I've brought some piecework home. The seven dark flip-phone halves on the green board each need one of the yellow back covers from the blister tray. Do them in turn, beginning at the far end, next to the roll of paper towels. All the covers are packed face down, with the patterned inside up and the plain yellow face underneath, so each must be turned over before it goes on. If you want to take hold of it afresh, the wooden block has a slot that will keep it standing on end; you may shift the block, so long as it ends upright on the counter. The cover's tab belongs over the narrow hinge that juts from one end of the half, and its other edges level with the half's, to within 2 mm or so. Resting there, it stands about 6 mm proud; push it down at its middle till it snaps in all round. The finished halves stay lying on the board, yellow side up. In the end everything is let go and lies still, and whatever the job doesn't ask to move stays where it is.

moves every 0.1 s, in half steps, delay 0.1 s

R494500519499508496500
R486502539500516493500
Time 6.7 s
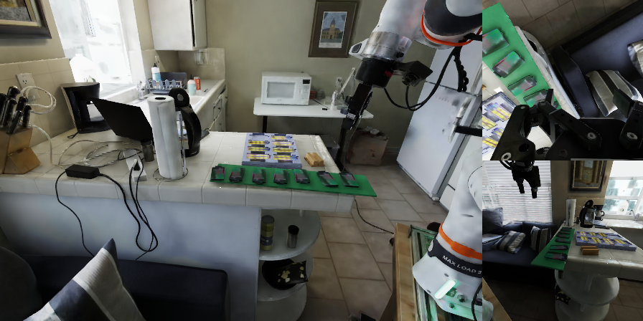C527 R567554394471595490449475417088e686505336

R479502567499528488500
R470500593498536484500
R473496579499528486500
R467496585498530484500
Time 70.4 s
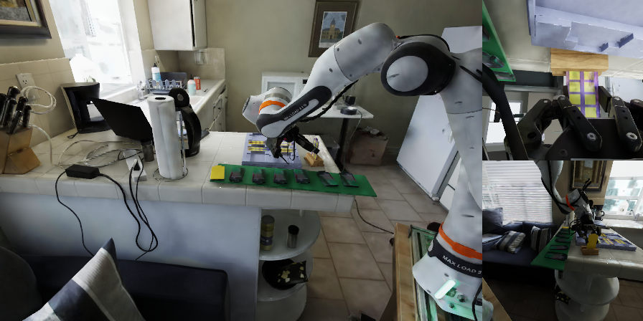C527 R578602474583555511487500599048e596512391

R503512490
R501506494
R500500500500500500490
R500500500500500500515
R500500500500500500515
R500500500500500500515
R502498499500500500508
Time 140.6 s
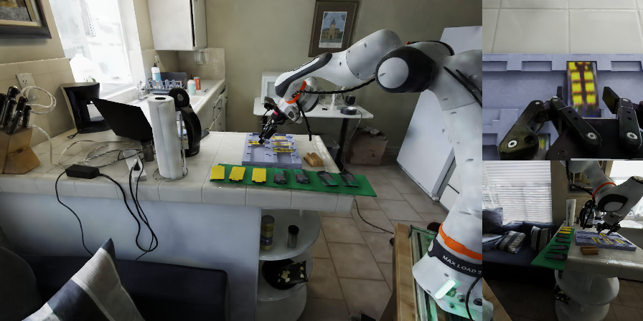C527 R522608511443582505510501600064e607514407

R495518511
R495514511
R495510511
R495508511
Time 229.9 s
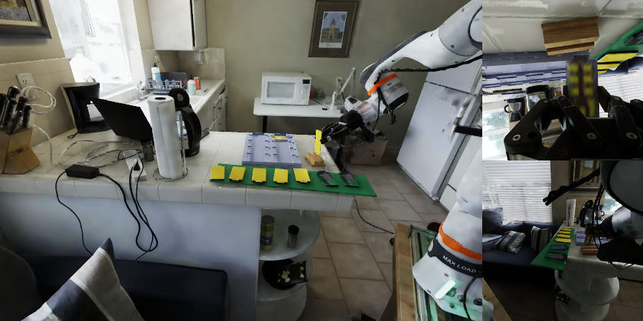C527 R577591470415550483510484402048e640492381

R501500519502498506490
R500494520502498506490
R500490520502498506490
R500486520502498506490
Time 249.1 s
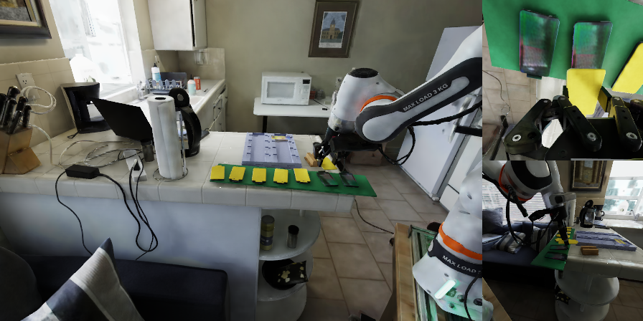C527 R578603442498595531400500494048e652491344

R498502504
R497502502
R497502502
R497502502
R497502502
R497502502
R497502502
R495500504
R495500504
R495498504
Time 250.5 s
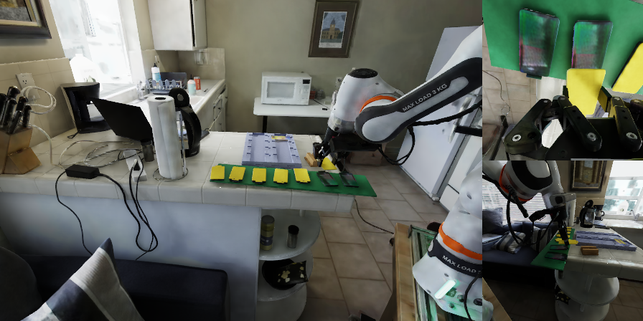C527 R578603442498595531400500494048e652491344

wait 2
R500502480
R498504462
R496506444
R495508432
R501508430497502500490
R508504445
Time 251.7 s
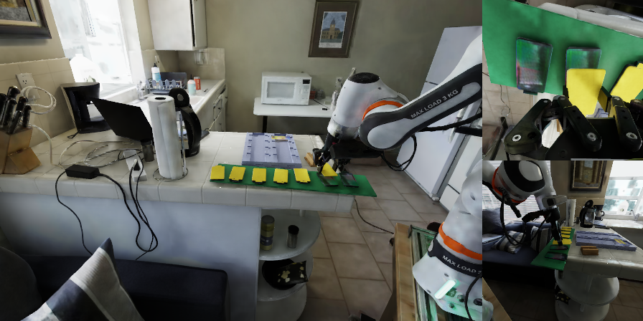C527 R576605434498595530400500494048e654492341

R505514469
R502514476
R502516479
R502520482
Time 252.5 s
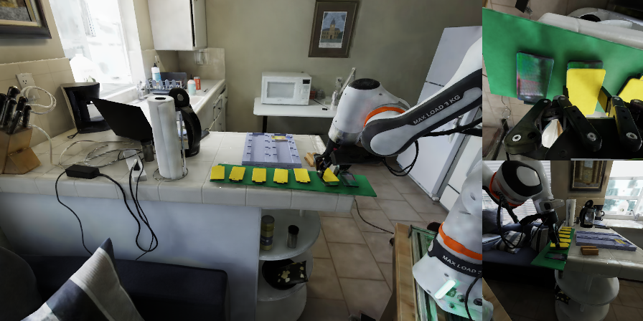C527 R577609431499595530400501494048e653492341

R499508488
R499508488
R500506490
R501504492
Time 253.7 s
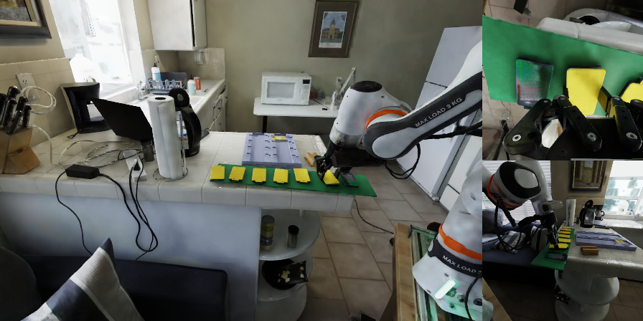C527 R577610430498595530400500495048e654492341

hold
hold
hold
R500500500499498498515
R500500500499498498515
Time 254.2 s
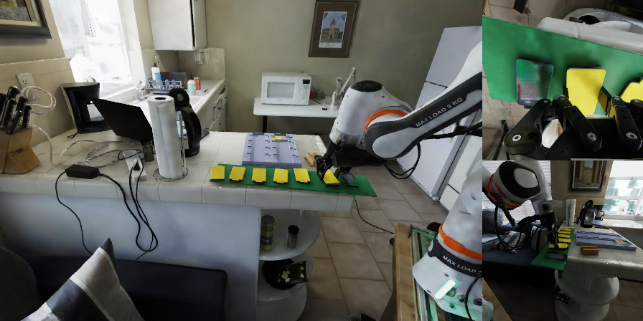C527 R577610430498595530400500495048e654492340

R500500500499498498515
R500500500499498498508
hold
hold
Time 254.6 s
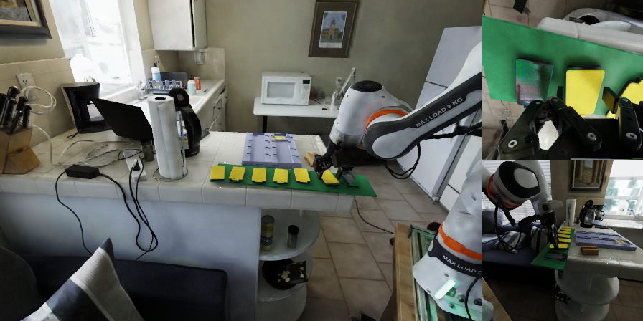C527 R577610430498595530400500494063e654492340

hold
hold
hold
hold
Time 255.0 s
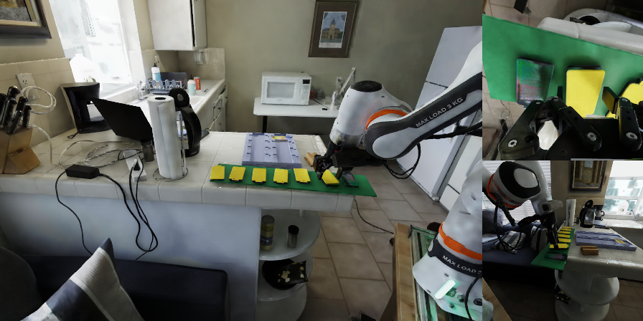C527 R577610430498595530400500494063e654492340

hold
R498494501496502501500
R498488501
R497482502493500500500
R498478504487500499500
R498476504480500500500
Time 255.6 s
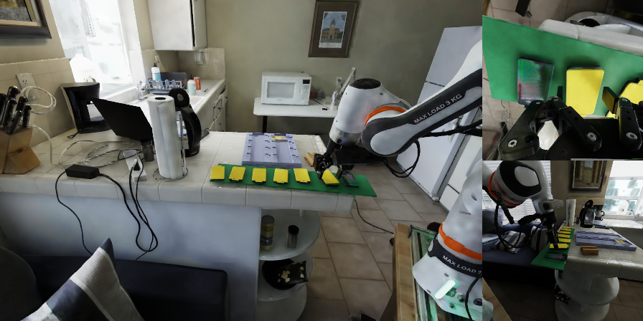C527 R577609429499596527400501494063e654492341

R497478507480500500500
R495482511477500499500
R494486512474500499500
R492492513477500499500
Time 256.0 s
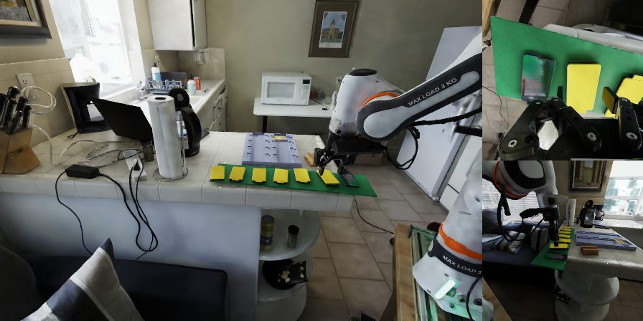C527 R577606429499598518400500494063e656492342

R491498514474500499460
R492502516472500498460
R491506514479502498460
R492508516486502498460
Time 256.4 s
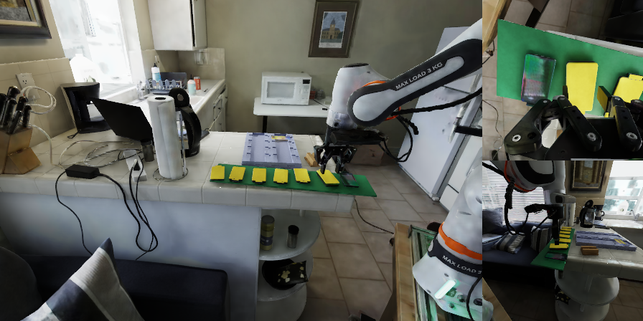C527 R577604429499600504400499494044e654490348

R494514512493502497461
R496516508498500497471
R499518508499500498481
R497520510500502500490
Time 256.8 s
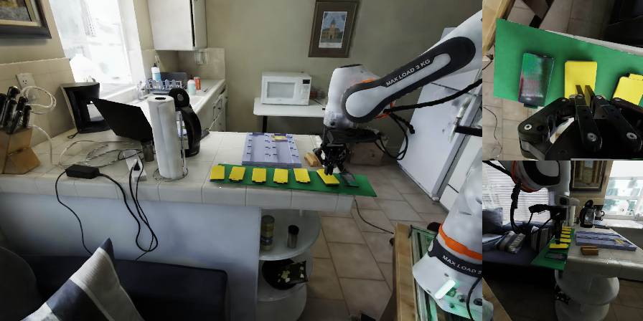C527 R576605430500600499400500493005e651490352

R498516511
R497518512
R497520512
R498524511
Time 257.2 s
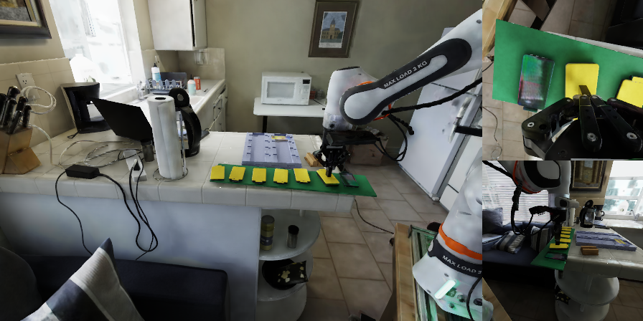C527 R576607429501600498400501493000e650489353

R501526509501502502500
R503526508
R504526505500502500500
R507530503
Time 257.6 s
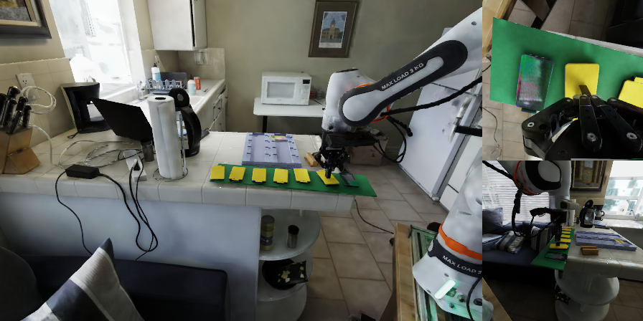C527 R576609430501600498400501493000e649489354

R507530503
R508532501500502500500
R509536499
R510538497499502498500
R512544496
R515548494498502497500
R517552493
R517556490496502495500
R500500500500500500500
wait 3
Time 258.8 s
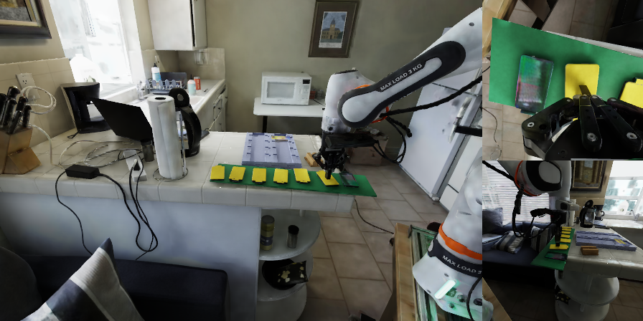C527 R576609429502600497400502493000e649489354

hold
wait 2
R503484500500504500500
R503468500497508500500
R498444514494520499540
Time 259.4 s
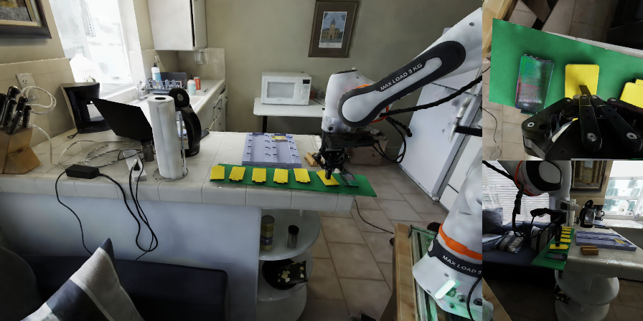C527 R577609429502600497400502493000e649489354

R493426527491532501540
R485434555490542503540
R481452580488548501540
R484474578490542500540
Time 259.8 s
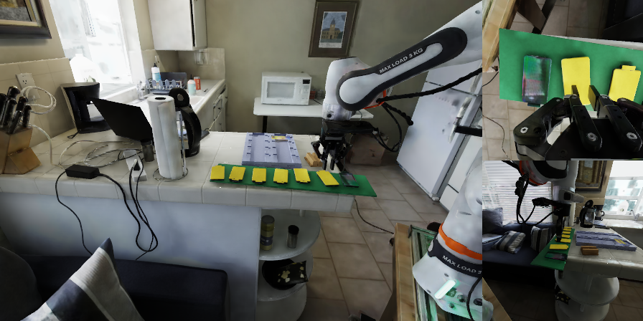C527 R576600432500600492400500506027e649489355

R480494588489542498532
R474504595486544498523
R475506585486540498514
R475506592487540499505
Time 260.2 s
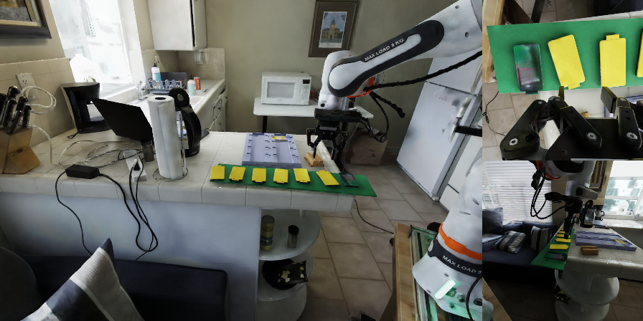C527 R574597441496599487403499523059e645489361

R474506597486544501500
R476506586488540501500
R475506592488542501500
R474506597487544502500
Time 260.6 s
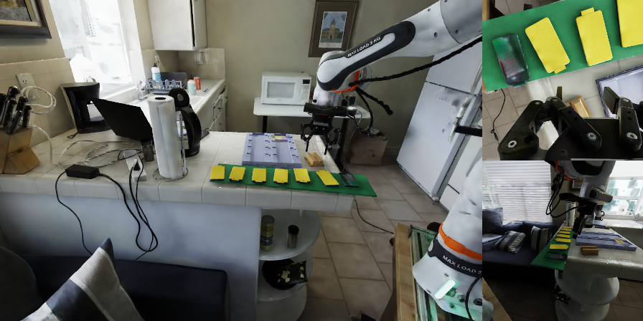C527 R571597453491598482409499540064e637490371

R476504586488538501500
R476506594488540504500
R474506597488544504500
R477506588490540503500
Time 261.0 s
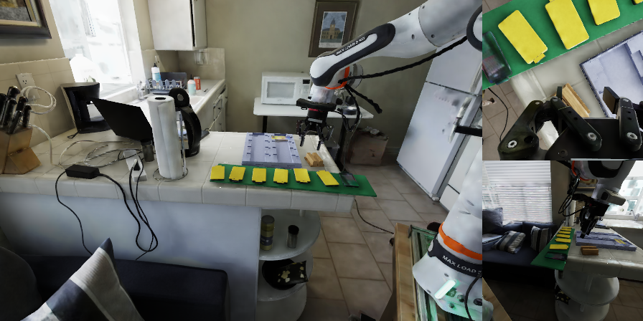C527 R568597465485596478417499556064e631492380

R478506592491542504500
R476506596489544505500
R479506587489540505500
R479506594489542505500
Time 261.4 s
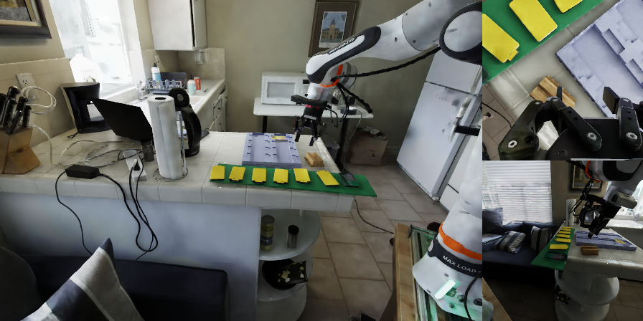C527 R564597478476594478431499572064e627496389

R478508600490544507500
R480506588490540507500
R479508594490542507500
R478508600491544509500
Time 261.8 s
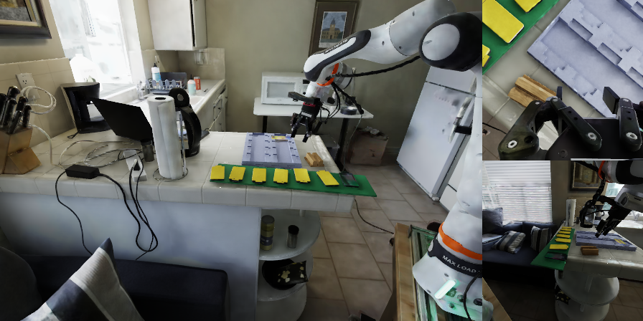C527 R561598488468592479444499583064e624499395

R481506590493540507500
R480508596493542507500
R480508603493546510500
R482508594494542509500
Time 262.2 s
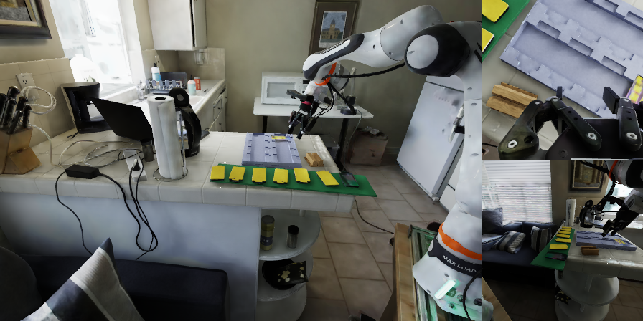C527 R558598500459589483461500592064e621504402

R482512602497544510500
R481514607497546510500
R482514599497542510500
R485516592497538510500
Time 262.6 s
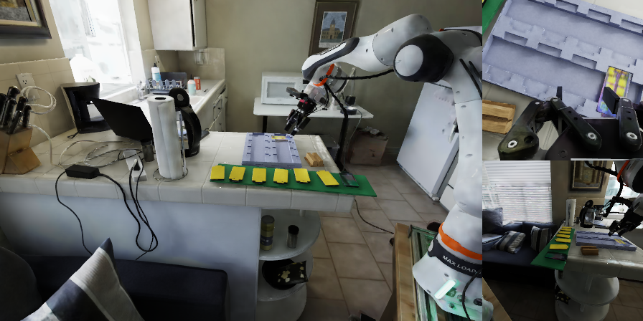C527 R555598512451586489479500598064e619509408

R487518585497536507500
R490516579497534507500
R493516569499530506500
R496512557499524506500
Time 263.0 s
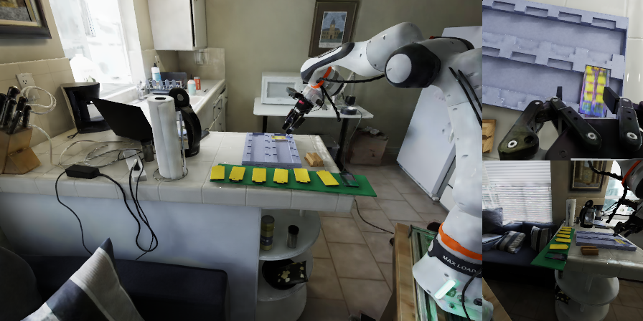C527 R552600521446584496492500600064e618513412

R500516544500522503500
R501520536500522503500
R502522530500522503500
R501526526498520504500
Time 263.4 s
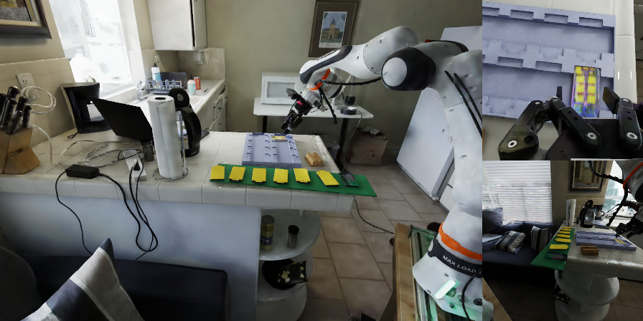C527 R552601525444583499499500600064e617515414

R504528522498520504500
R504526519500520503500
R503522515500518503500
R504514509498514501500
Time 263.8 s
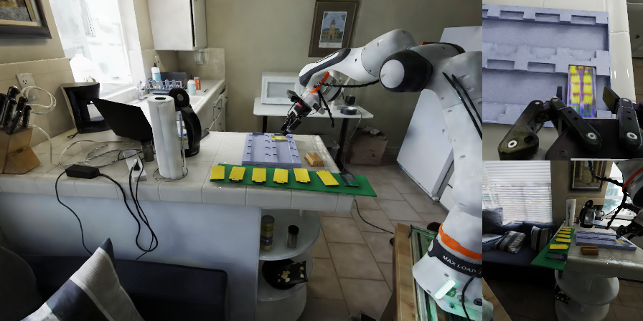C527 R551604527443582502504500600064e617516415

R503510508498512501500
R506508508498512501500
R506508508498512501500
R504508505498508501500
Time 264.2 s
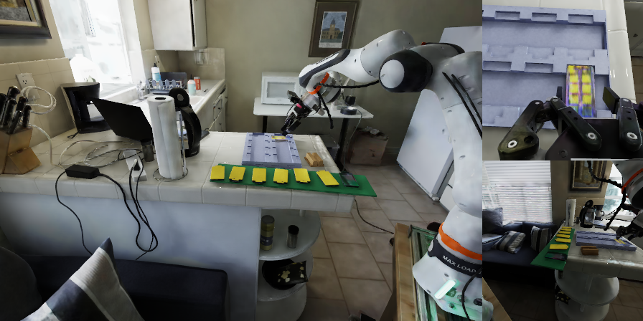C527 R551605528443582503506500600064e617516415

R504504502
R504500502
R504498502
hold
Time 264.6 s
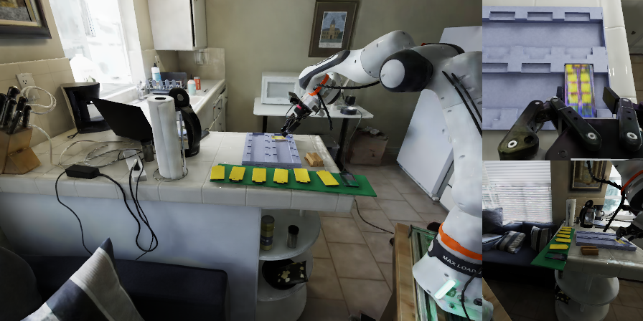C527 R551606528443582505509501600064e617516415

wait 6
R499506498
R498512497
R496516495
R496522495
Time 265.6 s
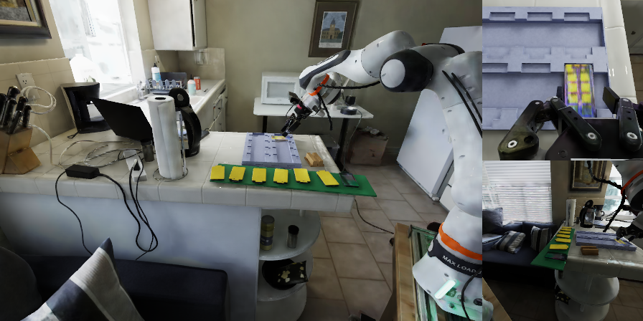C527 R552606528442582505509501600064e617516415

R498526497
R497524500502498499500
R498524501
R498524504
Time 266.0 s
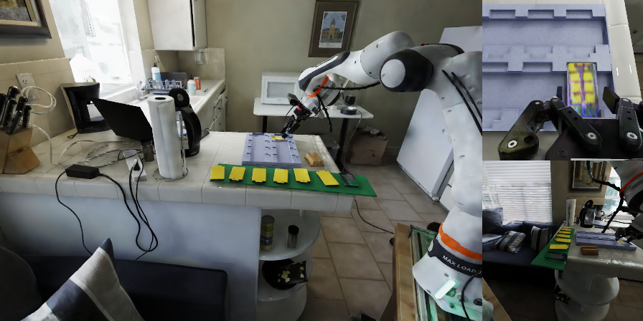C527 R551608527443582504510502600064e617516415

R498520504
R498518504
R498514504
R498512504
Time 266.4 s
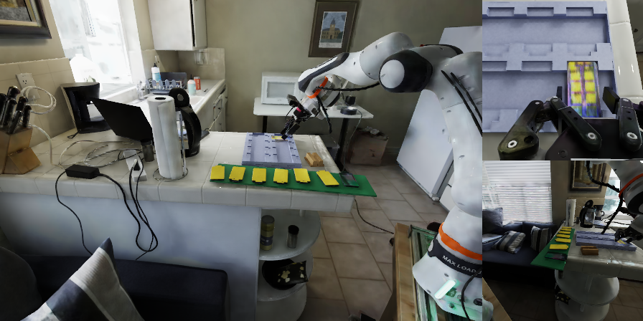C527 R551609527443582504510502600064e617516415

R498512504
R498512504
R500508503
R498504501
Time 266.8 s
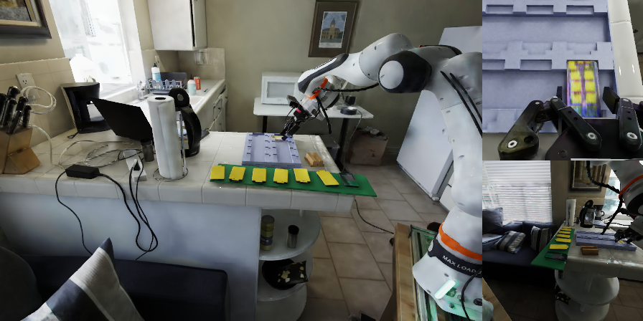C527 R551610527443582504509501600064e617517416

hold
hold
hold
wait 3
R501498502500502500460
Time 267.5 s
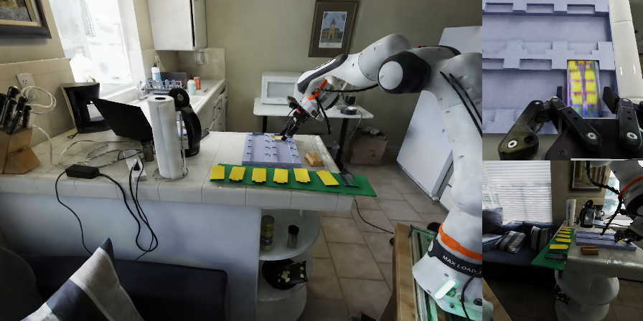C527 R551611527443582504508500600064e616517416

R501498502500502500460
R501498502500500500460
R502498499499500498460
R502498499499500498460
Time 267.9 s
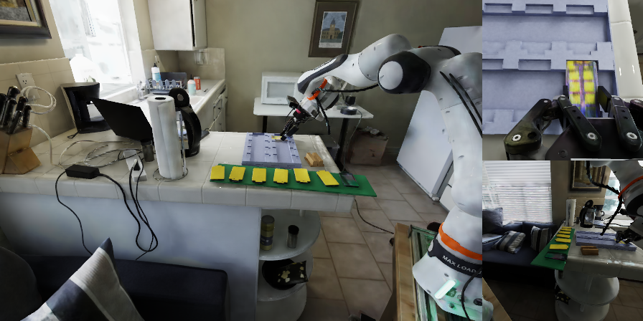C527 R551611528443582505509500600048e616517416

R502498499499500498460
R502498499499500498460
hold
hold
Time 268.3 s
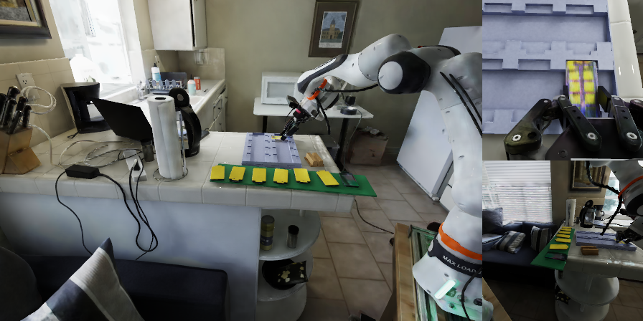C527 R551610528443582505509500600048e616517416

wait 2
R500482497
R500462497
R502448499500496497490
R503444500499492496490
R505446504499478488490
R507454507500468483490
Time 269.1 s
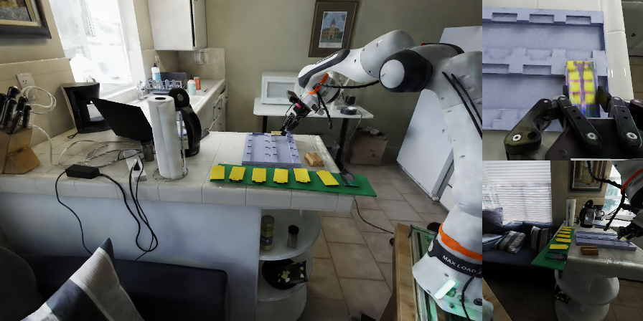C527 R551603528444582504506500600048e617516415

R510460510501460477490
R511468515502456476490
R510480517507452475490
R512486516508448477490
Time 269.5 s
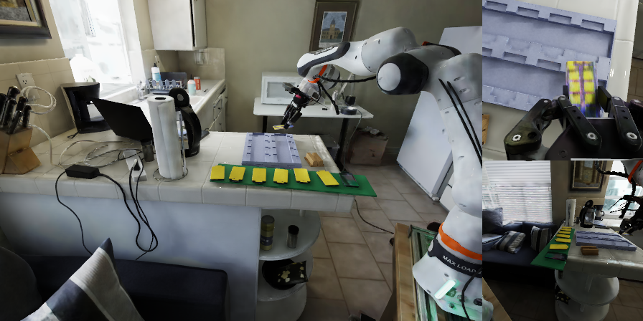C527 R552595526453588493486500599048e616518417

R512492516511446477490
R513492515512444479490
R512494513515444479490
R513494511515444479490
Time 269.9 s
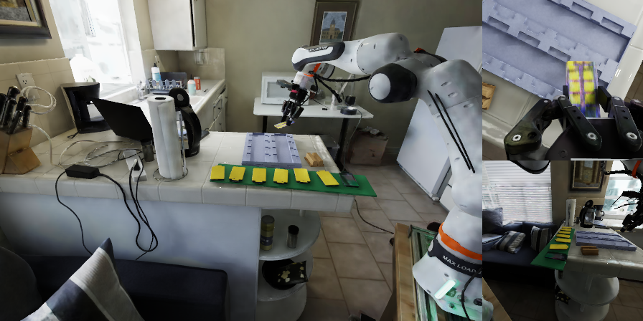C527 R553591525467593487462500592048e614524421

R509494506516444481490
R506494501519444482490
R503494498520444483490
R504494492520442483490
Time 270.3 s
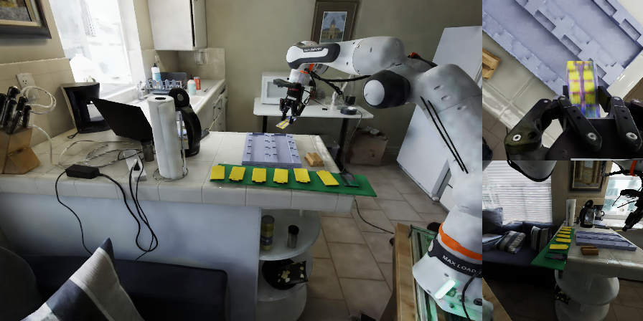C527 R555589525478597487442498581048e612528422

R508494487521442485490
R510490483521442488490
R512490476522442489490
R515492470523442491490
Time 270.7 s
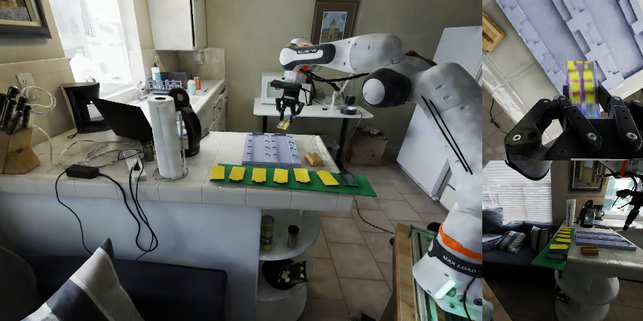C527 R554588524490599492422497563048e609526420

R516494461523442491490
R517494456523442494490
R517496448521442495490
R519498444522442496490
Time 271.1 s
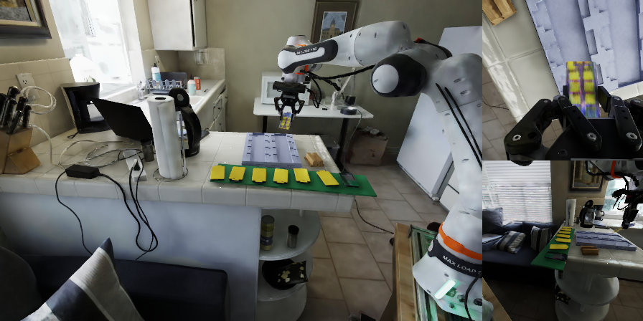C527 R554586521496600504407495537048e609516411

R520498442523442498490
R520500439524440500490
R519500434523440501490
R519500430524440502490
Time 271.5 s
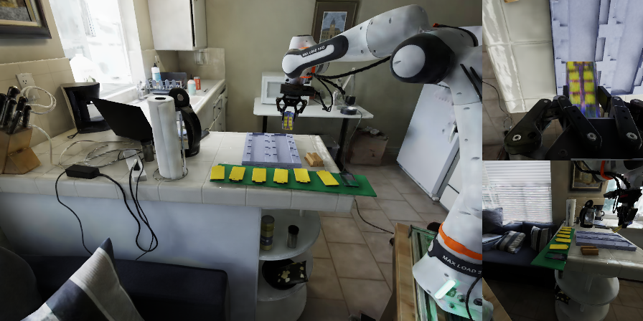C527 R555584517496599515401494511048e613507401

R517500428525440504490
R516498427526438506490
R517498424525438507490
R518498426525438507490
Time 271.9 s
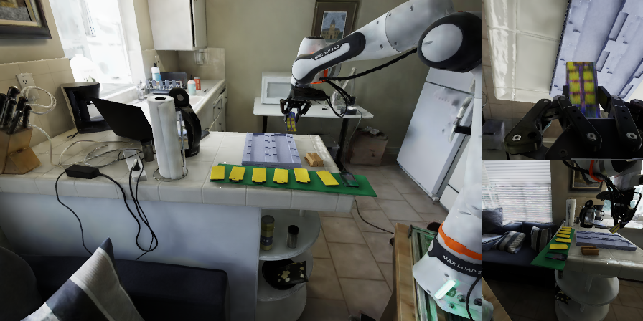C527 R557584511488596525402492484048e620499392

R518496426524440510490
R516496427522440514490
R520496429522440516490
R523496432523440518490
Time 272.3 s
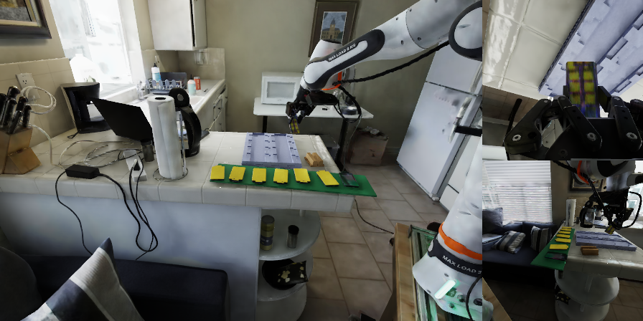C527 R558583505478593530409492460048e627494384

R527496434523442518490
R528496436524442517490
R529496437524444517490
R531496441524444520490
